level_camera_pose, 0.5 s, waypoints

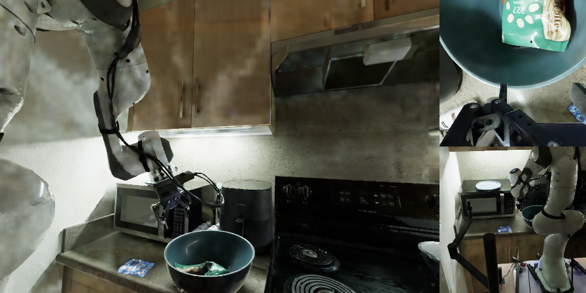R -149 236 674, 32 94 14, -75 34 -56, 74. Camera 423, 0 -7 100, 100 -2 0
R463559419532594514425534444074

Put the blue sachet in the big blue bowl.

R427580425504600503465504407087
